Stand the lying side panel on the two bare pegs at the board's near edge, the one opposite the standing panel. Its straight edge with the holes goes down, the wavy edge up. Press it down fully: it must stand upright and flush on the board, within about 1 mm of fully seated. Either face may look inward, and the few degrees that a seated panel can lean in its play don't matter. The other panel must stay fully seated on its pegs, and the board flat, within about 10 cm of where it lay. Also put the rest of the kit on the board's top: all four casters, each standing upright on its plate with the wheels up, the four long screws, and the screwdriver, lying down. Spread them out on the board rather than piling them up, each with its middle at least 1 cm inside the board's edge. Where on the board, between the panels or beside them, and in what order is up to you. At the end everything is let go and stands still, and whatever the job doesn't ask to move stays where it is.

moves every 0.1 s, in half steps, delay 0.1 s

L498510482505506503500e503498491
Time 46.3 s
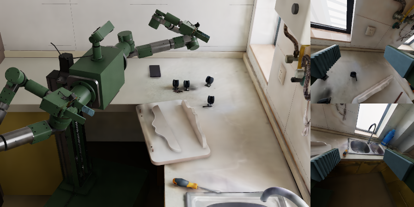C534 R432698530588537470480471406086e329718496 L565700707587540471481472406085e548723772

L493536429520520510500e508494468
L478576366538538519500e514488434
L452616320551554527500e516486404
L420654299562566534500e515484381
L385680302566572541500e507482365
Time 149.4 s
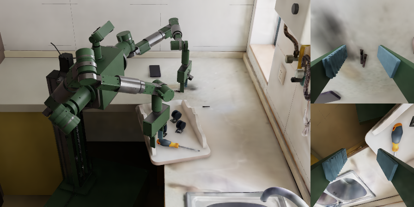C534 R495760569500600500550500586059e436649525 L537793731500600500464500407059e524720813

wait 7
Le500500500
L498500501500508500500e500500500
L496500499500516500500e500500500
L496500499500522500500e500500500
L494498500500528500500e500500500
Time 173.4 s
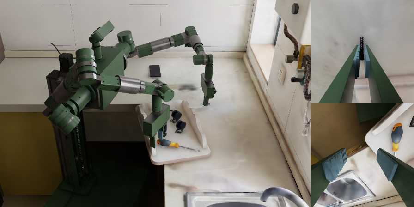C534 R495760569500600500550500586059e436649525 L566794692500600501509501400007e547716771

hold
L474472486496502501494e499488498
L409406455493510504494e498456488
L337348443493522504494e496422474
L306336468497530499494e490404470
L324368510504530494494e485410473
L388422525506520494494e488440483
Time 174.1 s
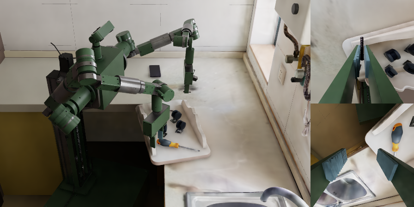C534 R495760569500600500550500586059e436649525 L532764684498600498493498400007e546703767

L458472512503508497494e495474491
L492494503
L500498500
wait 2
L500542500501500497494e507520496
L489630506503502497494e521572493
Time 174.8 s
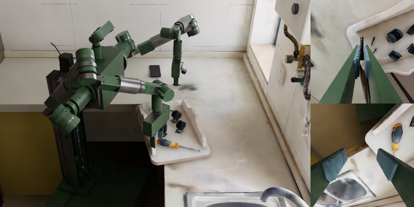C534 R495760569500600500550500586059e436649525 L523759686500600500487500401007e545698765

L460688513502506499494e527610493
L448650513499508504494e518594496
L471564508499506504494e506544500
L496512499
hold
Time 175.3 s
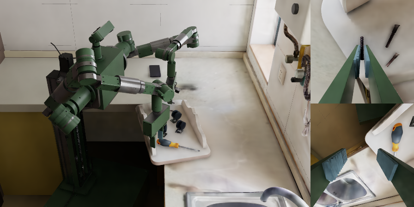C534 R495760569500600500550500586059e436649525 L515789689500600501482501402007e549714764

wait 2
L500508500
L500516500
L500512500
L500512500
L500514500
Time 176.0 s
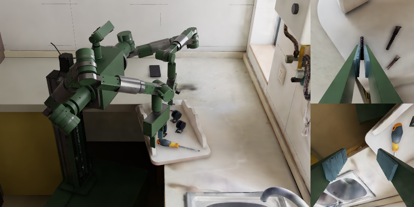C534 R495760569500600500550500586059e436649525 L516791688500600501482501402007e549716763

L500512500
L500506500500500500518
L500502500500500500518
L500500500500500500508
hold
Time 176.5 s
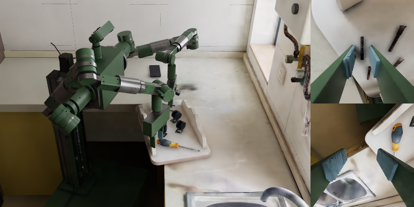C534 R495760569500600500550500586059e436649525 L516793688500600501482501402024e549717763

hold
hold
L500492500500498500525
L500482500500500500525
L500476500500500500522
L500476500500500500511
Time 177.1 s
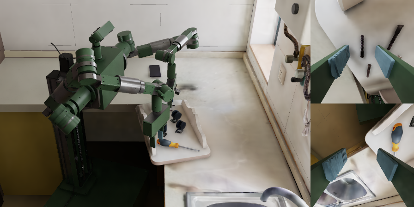C534 R495760569500600500550500586059e436649525 L515791688500600501483501402053e549716764

L500478500
L500478500
L500486500
L502496499
hold
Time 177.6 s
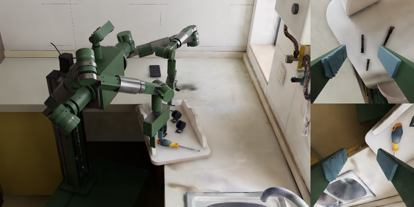C534 R495760569500600500550500586059e436649525 L515786688500600501483501401060e548712765

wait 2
L501486515500502500500e495490516
L502452550500510500500e482468554
L496416590500518500500e463448599
L485398613500524500500e446442622
L473402615499526498500e434452623
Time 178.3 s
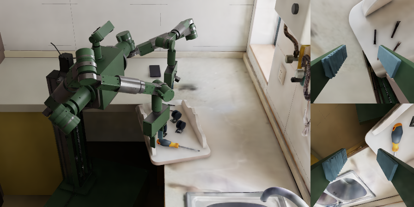C534 R495760569500600500550500586059e436649525 L515774702499600501472501404060e543706777

L467424597497524499500e436468606
L477456563497516499500e456484570
L491482524e482496527
L499496504
hold
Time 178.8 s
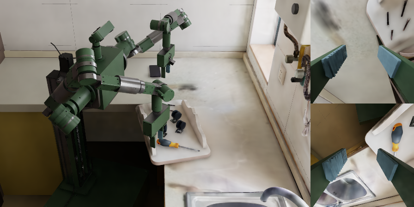C534 R495760569500600500550500586059e436649525 L509760719500600500458500409060e532699797

hold
hold
hold
hold
hold
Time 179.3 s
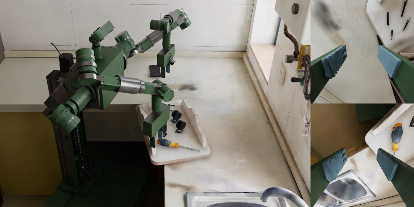C534 R495760569500600500550500586059e436649525 L509760719500600500458500409060e532699797

hold
hold
hold
hold
hold
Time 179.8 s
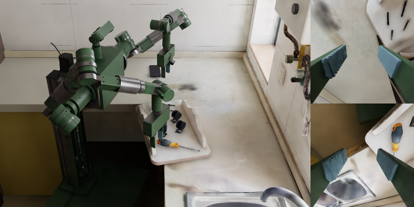C534 R495760569500600500550500586059e436649525 L509760719500600500458500409060e532699797

hold
hold
hold
hold
hold
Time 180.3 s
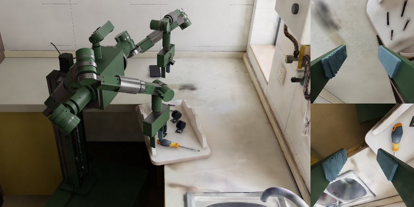C534 R495760569500600500550500586059e436649525 L509760719500600500458500409060e532699797

done
